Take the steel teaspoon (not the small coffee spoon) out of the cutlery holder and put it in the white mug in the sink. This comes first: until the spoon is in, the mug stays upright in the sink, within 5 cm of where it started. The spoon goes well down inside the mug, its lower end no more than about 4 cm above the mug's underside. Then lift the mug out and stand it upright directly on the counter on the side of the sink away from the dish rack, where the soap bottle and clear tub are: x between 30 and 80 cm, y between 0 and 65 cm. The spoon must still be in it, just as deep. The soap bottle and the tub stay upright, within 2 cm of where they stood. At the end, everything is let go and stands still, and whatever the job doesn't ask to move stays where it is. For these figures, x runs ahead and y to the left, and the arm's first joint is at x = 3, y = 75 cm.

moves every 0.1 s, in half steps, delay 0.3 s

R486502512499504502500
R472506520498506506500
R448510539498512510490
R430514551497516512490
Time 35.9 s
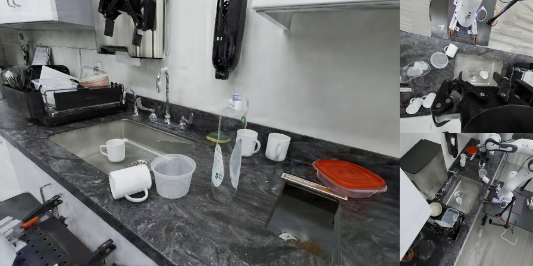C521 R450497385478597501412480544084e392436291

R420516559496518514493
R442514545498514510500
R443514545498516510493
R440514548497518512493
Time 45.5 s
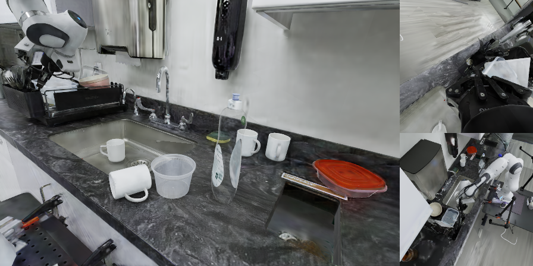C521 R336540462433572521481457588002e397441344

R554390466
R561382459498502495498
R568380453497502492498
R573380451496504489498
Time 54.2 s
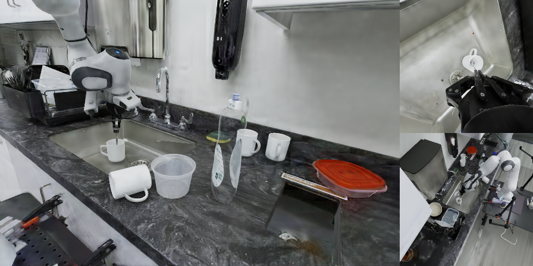C521 R415582453478590537470458586002e410445350

R500496496
R500496496
R500496496
R500496496
R500496496
R500496496
R500496496
R500496496
R500498496
R500500496
R500500496
R500500496
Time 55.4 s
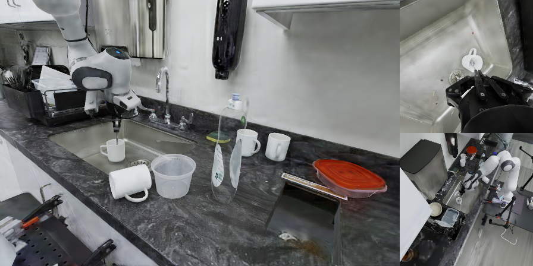C521 R415581453478590537470458585002e410445351

hold
hold
hold
hold
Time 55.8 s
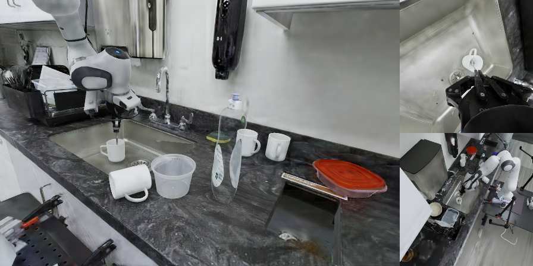C521 R415581452478590537469458585002e410445350

R500500500498500499524
R500500500498500499524
R500500500498500499521
R497502501498500499512
hold
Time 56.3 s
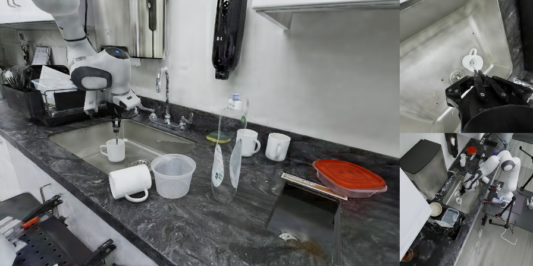C521 R415581452478590537469458585009e410444350

hold
hold
hold
hold
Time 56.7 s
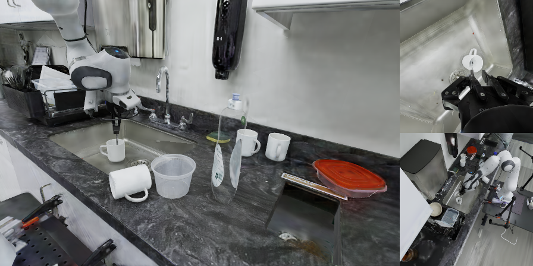C521 R415581452478591537469458586026e410444350

hold
hold
hold
R505488493
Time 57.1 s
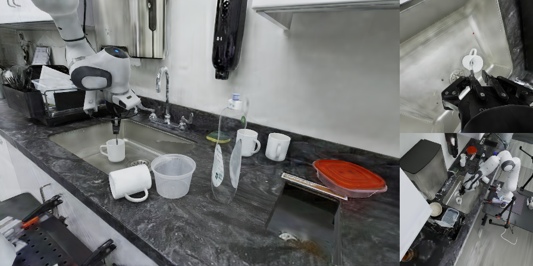C521 R415581452479591536469459586026e410444350

R507472488
R508458486
R506446485496500498500
R493458506488500493500
R479474528479500489500
R464496554470500483507
R458508573469502482507
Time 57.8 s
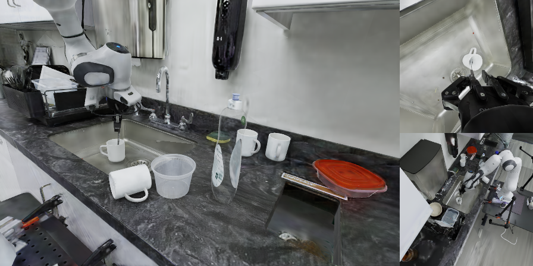C521 R417577452479591535469460586026e409443347

R467516577474502484505
R475524578475502487500
R484528574479502489500
R489526567481500489500
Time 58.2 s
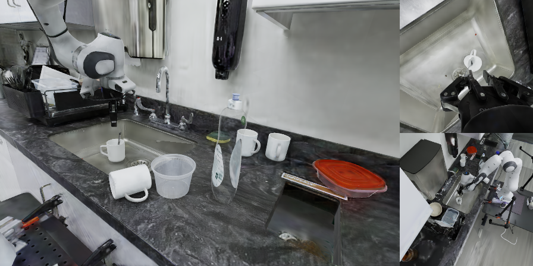C521 R412574456488597521465476591033e406443349

R487524562483500493500
R486520553485500494500
R488516547489500495500
R489514541491500496505
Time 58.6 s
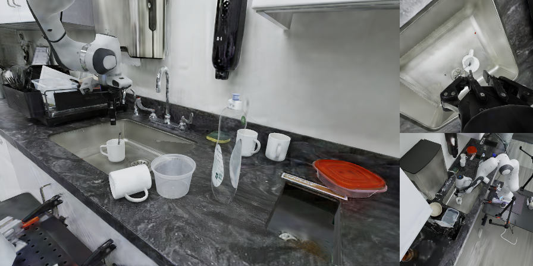C521 R409576463494599510465488593033e404448356

R488514538491498496505
R489514536491498496500
R486514538491498496500
R488514534494498498500
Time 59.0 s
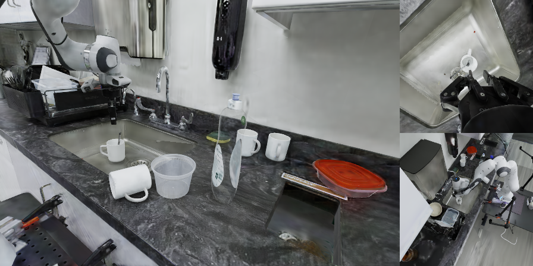C521 R408577467498600504465495594036e402451361

R490514528
R493512521
R493510517
R494508515
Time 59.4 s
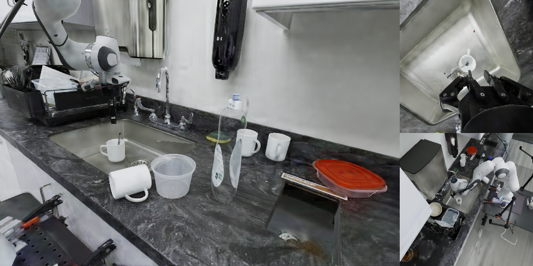C521 R407578469500600501465499594038e402454364

R493508512
R493506510
R496504505
hold
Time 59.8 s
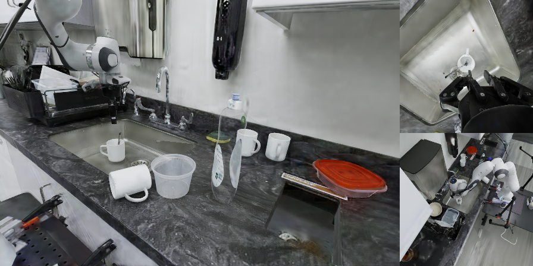C521 R406578471500600500465500594038e401455366

hold
hold
hold
hold
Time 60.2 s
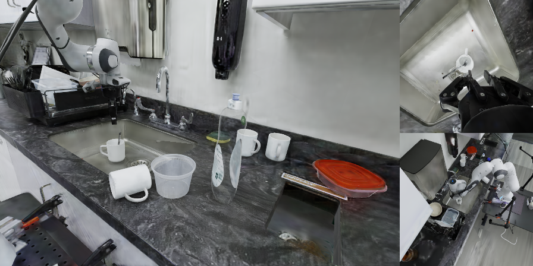C521 R406579472500600500465500593038e401456367

hold
hold
hold
hold
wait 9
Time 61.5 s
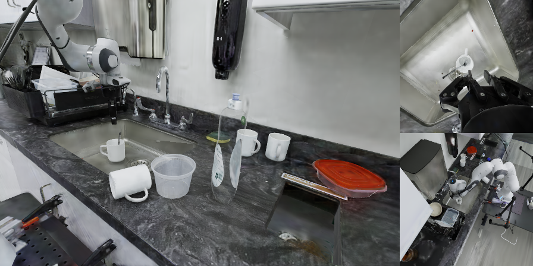C521 R406579472500600500464500593038e401456367

hold
hold
hold
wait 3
R501514503
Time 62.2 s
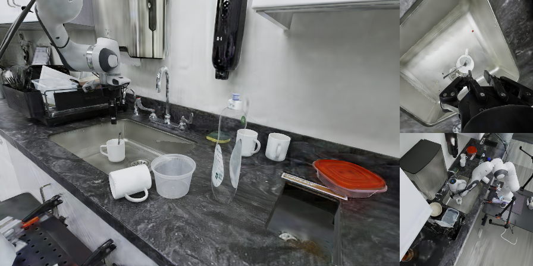C521 R406579471500600500464500593038e401456367

R501526503
R500556504
R501582509
R501578513
R502584516
R501578518
R500560520
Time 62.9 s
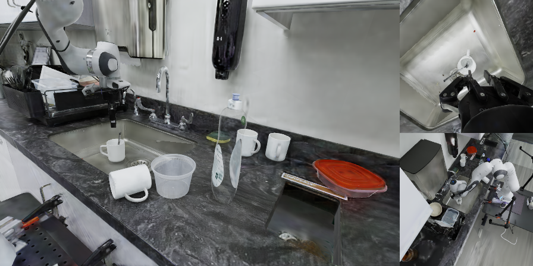C521 R406584470500600499464501593038e401457368

R500556520
R499552522
R501544522
R501542522
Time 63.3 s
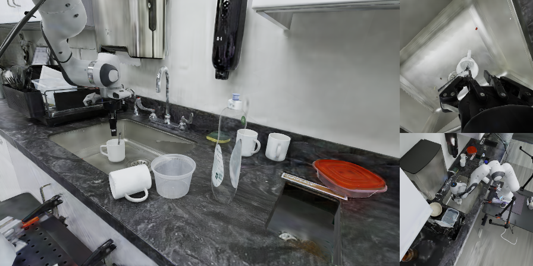C521 R406594469500600498464501593038e401461372

R501540522
R500538524
R500536524
R502534525
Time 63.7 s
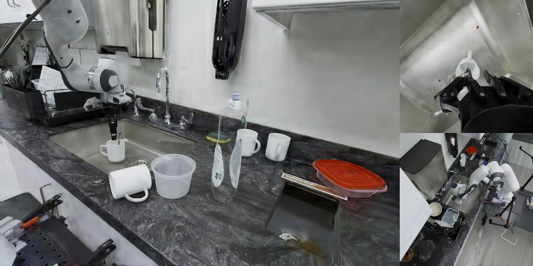C521 R406598469500600498464501593038e401463374

R502534525
R502532527
R502528527503500499488
R500524526503500499488
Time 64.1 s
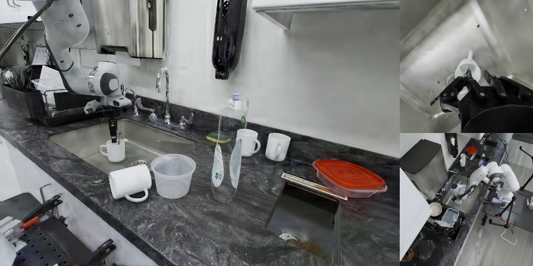C521 R406601469500600498464501593038e401465375

R500520524504500500491
R500516524
R501516522
R501516522
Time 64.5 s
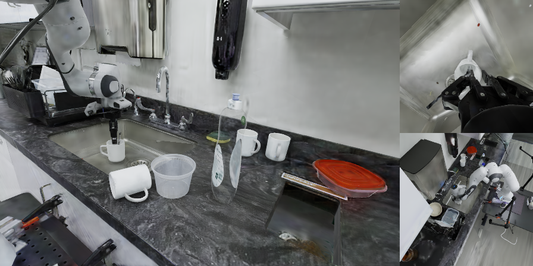C521 R406603469500600498464501593026e401466376

R500514520
R500512515
R501506509
R500502504
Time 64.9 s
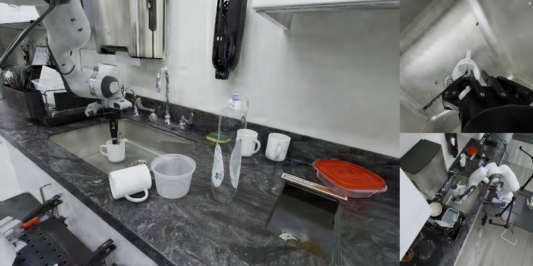C521 R406604470500600500465500593026e401467376

R500498500500500500474
R501496498500500500474
R500496496498500499478
R500496496498500499487
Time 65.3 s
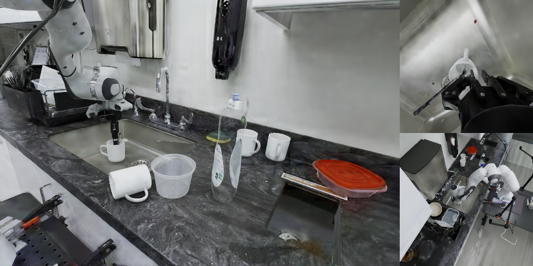C521 R406606472500600500464500593024e401469378

R500496496498500499493
R500496496498500499493
R500496496498500499493
R500496496
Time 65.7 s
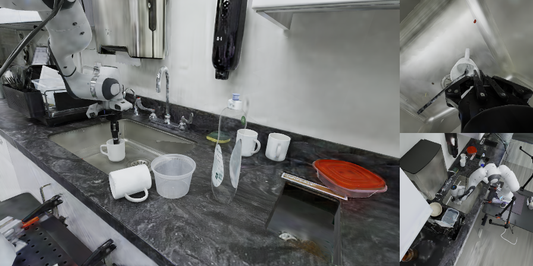C521 R406606472500600501464499593007e401469378

R500496496
R500498496
R500498496
R500498496
R500498496
R500498496
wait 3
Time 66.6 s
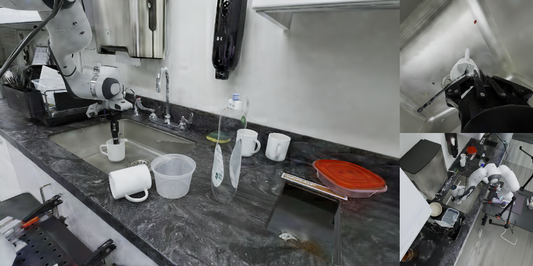C521 R406605472500600500464500593007e401469378

R501482498
R501466498
R503434497
R507406494
R521374483
R533354469
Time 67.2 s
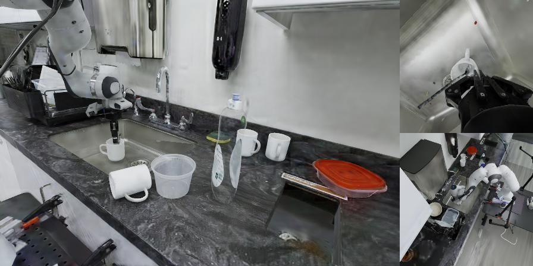C521 R405604472500600499464501593006e401468377

R547346453
R553344442
R563352429
R571362422
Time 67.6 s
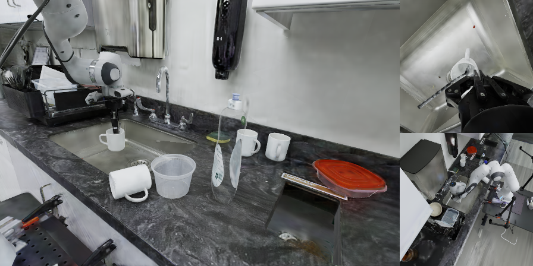C521 R407589471500600499465501594006e401460371

R584380410500498500494
R594394403
R592424407499498497494
R585446413
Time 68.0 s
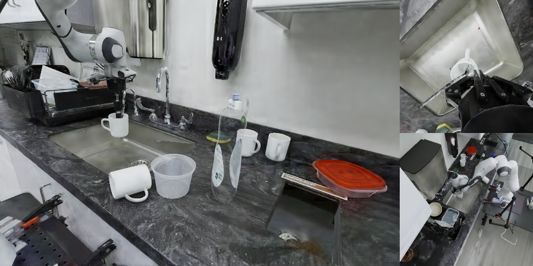C521 R416568463500600499465501594006e403449358

R578464420497496497494
R555476443
R557482448
R563486449
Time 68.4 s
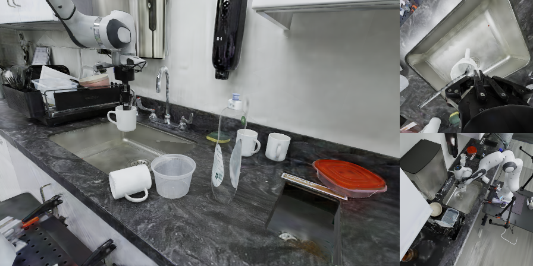C521 R429558450499600497466503594006e406442346

R575488441500498496494
R565488454
R569486456502498494494
R573486457502496494494
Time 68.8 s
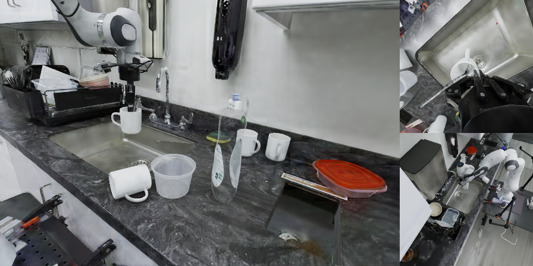C521 R436557442499600495465505594006e407440341

R583486453502496494494
R570486465502496494494
R576486465504496495494
R580486467504496495494
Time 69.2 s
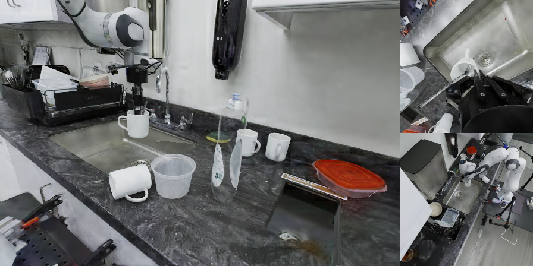C521 R445557434499600493466506594006e409439338

R589488464502496494494
R576488474502498494494
R580488476504498495494
R584488477504496495494
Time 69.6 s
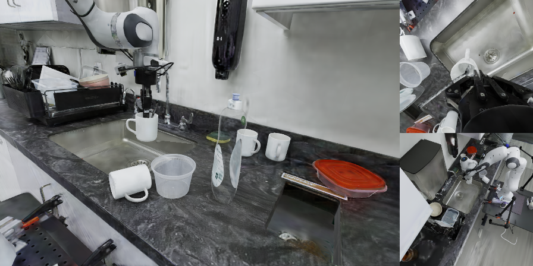C521 R455557428499600492465507594006e410438335

R596490474504496495494
R581490483505496493494
R588492488503498493494
R595492493503498493494
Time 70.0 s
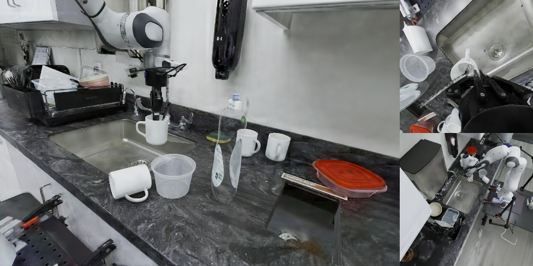C521 R465557422499600492466507594006e412438335

R608494492503496493494
R594494499503496493494
R600496500502496494494
R602498500502498494494
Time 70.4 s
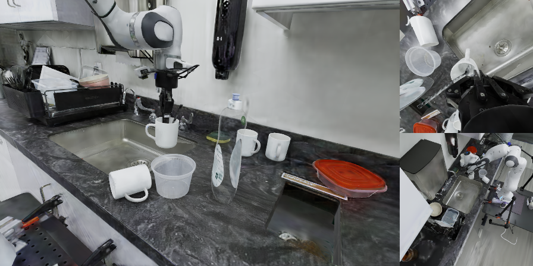C521 R475557417499600492466507594006e414438334

R612498498504498495494
R594498504
R592508503
R587516505
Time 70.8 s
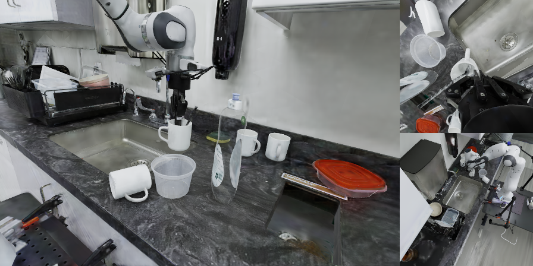C521 R486557413500600492465508593006e417439336

R574516510
R561526515
R548534521504498495494
R538536523504498495494
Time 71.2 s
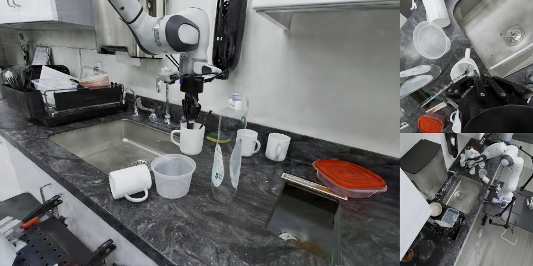C521 R496559410500600492465508593006e420441338

R534528521504498495494
R532524522504498495494
R532518522507498494494
R530516522507498494494
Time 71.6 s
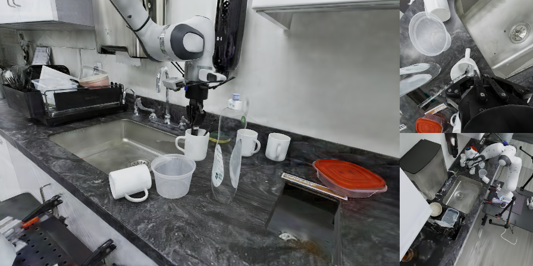C521 R499564409500600491465508593006e422443342

R528514521506498496494
R527516518506498496494
R527516518506498496494
R527516518506498496494
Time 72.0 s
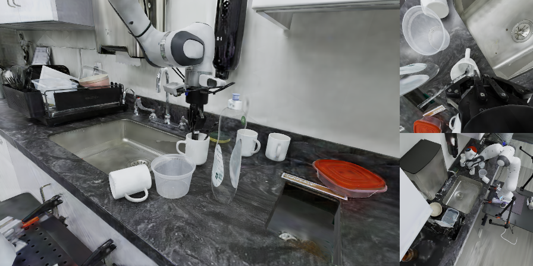C521 R500567410500600491465509593006e423444344

R525510517506498496494
R524504519506498496494
R525504517506498496494
R525504517506498496494
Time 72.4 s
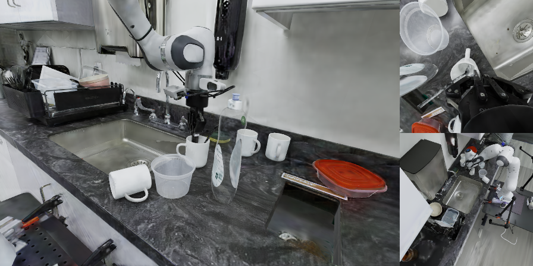C521 R500570410500600491465509593006e424445345

R525504517506498496494
R524504519506498496494
R522504516504500495494
R517504512
R509504508
R503504503
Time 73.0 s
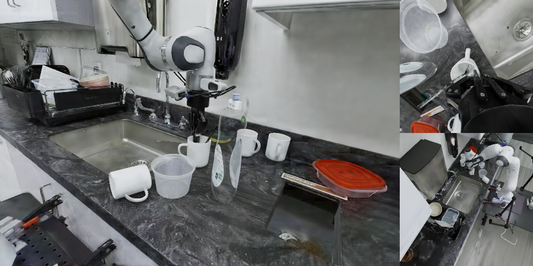C521 R502570411501600493465507593006e424445345

hold
R498504499
R498504499
R498504499
